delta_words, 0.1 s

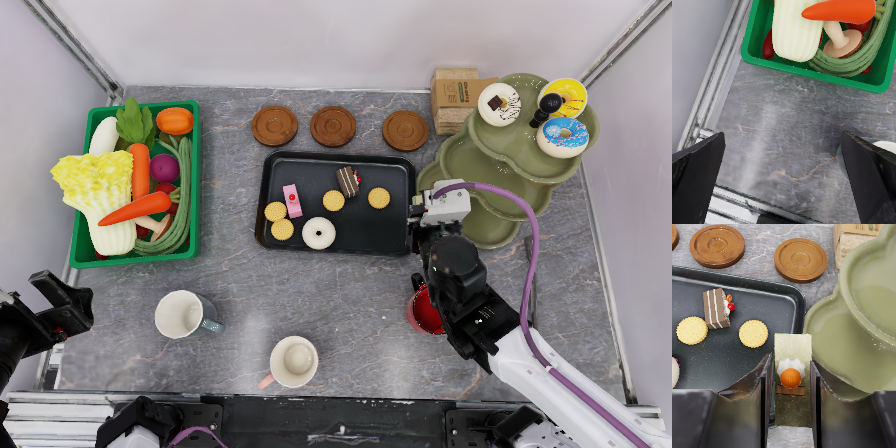R 156 601 226, -5 30 95, 99 -11 9, 25. L -417 543 54, -26 62 74, 94 0 33, 92. Camera 766, 0 95 31, 100 0 0

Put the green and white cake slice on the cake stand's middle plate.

R right 40 up 32 near 3 tipaway 8 cw 23 tipleft 2 close 12 L right 0
